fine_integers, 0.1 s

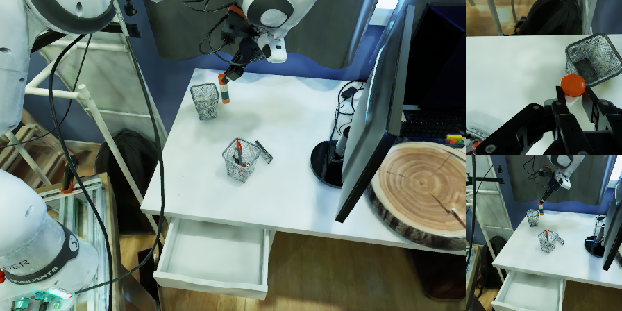R 523 377 242, -49 30 -82, 49 87 2, 25. Camera 303 -320 764, 20 59 -78, 95 -33 0
52282,37697,24249,-6335,-24718,-2314,2492

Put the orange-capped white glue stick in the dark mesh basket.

52618,40042,23838,-8326,-24040,-2956,36
